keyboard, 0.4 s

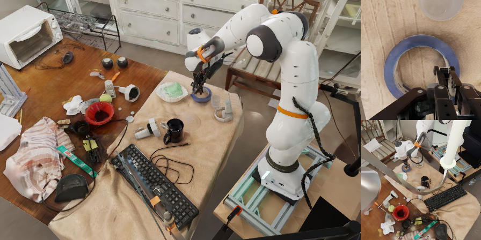R 105 1067 1039, 11 99 -10, -56 -2 -83, 10. Camera 1139, 0 79 62, 100 0 0

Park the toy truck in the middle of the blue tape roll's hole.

> d5 w9 i1 q1 x10
